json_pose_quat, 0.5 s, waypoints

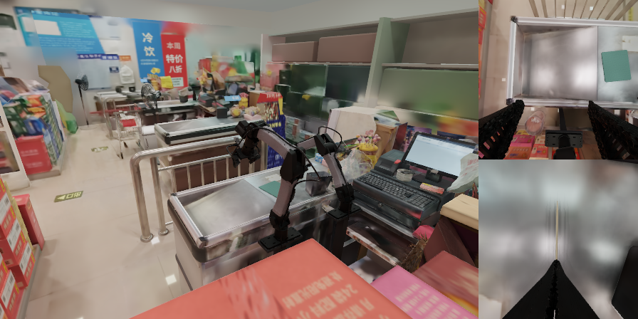R 431 -308 48, 1 -39 -92, -100 -9 2, 1. L 281 277 331, 47 0 -89, 1 -100 0, 94. Camera -743 891 836, 80 -47 -37, -50 -87 0
{"right": {"position": [0.431, -0.308, 0.048], "rotation": [0.141, 0.727, -0.658, 0.138], "gripper": 0.001}, "left": {"position": [0.281, 0.277, 0.331], "rotation": [0.001, -0.971, -0.004, -0.239], "gripper": 0.094}}

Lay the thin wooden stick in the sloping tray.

{"right": {"position": [0.441, -0.119, 0.065], "rotation": [0.140, 0.884, -0.418, 0.155], "gripper": 0.000}}
